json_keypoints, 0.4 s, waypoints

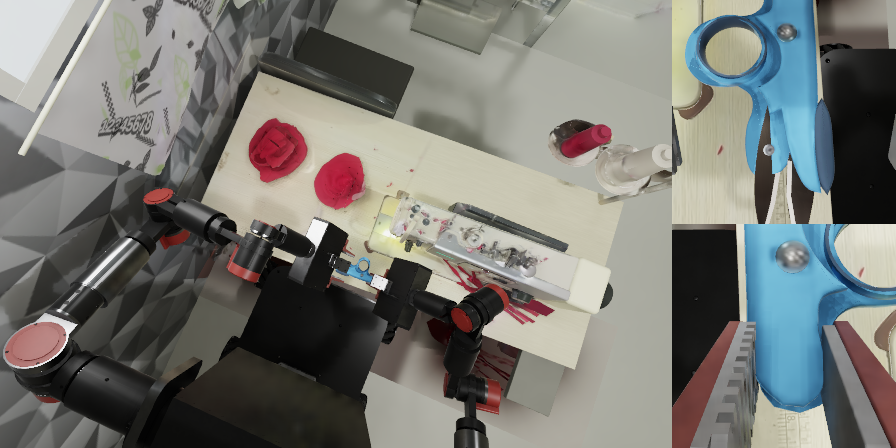R 325 -83 161, 0 50 -86, 100 0 0, 17. L 327 0 205, 0 -53 -85, -100 0 0, 58. Camera 313 15 1044, 12 5 -99, 39 -92 0
{"right": {"points": [324.5, -143.3, 264.8, 306.3, -82.8, 161.1, 343.0, -83.0, 161.1]}, "left": {"points": [327.6, 63.2, 306.3, 287.9, -0.2, 204.7, 366.3, -0.6, 204.5]}}

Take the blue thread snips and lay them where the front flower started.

{"right": {"points": [324.5, -143.3, 264.8, 314.7, -82.9, 161.1, 334.7, -82.9, 161.1]}, "left": {"points": [324.0, 58.3, 284.4, 291.2, -5.6, 182.4, 360.0, -4.5, 182.8]}}
